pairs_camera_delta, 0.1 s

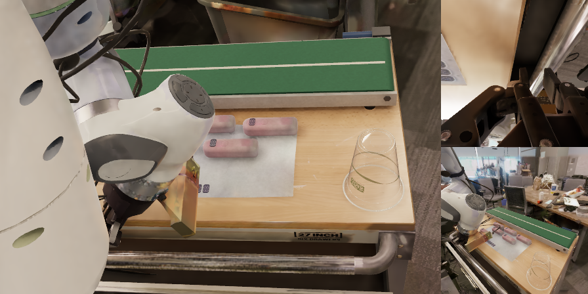R -195 139 880, -49 58 66, -5 73 -68, 22. Camera 697, -16 -68 -72

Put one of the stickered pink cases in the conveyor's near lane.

position x=-2 y=-17 z=-17 rotation rx=+0.1 ry=+0.1 rz=-0.2 grip=-1
